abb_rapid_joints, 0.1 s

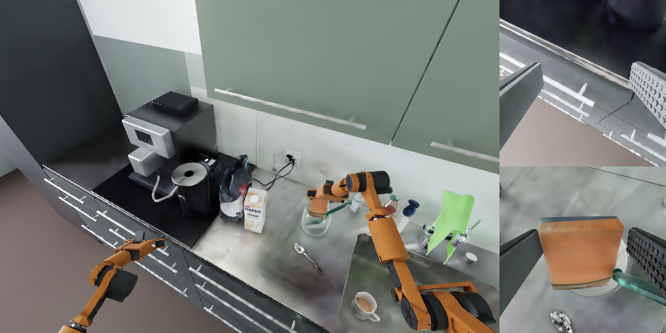R joints 137 -87 -97 -58 4 72 14, 689 -277 365, 55 -1 -84, -14 -99 -7, 71. L joints -81 -90 104 -101 16 46 -21, 558 380 283, 74 -1 -68, 1 -100 2, 73. Torso joints 240. Base. Camera 55 0 1098, 75 1 -66, 1 -100 0
T_ROB_R: MoveAbsJ [137.5,-87.4,-96.6,-58.1,3.5,72.0,13.6], vmax, fine, tool0;
T_ROB_R: g_MoveTo 70.8;
T_ROB_L: MoveAbsJ [-80.7,-89.9,104.3,-100.7,16.1,45.9,-20.9], vmax, fine, tool0;
T_ROB_L: g_MoveTo 72.6;
Set_torso [240.0];
Set_base [0.0,0.0,0.0];

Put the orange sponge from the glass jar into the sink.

T_ROB_R: MoveAbsJ [137.7,-87.4,-96.7,-56.8,3.5,71.0,13.6], vmax, fine, tool0;
T_ROB_R: g_MoveTo 72.2;
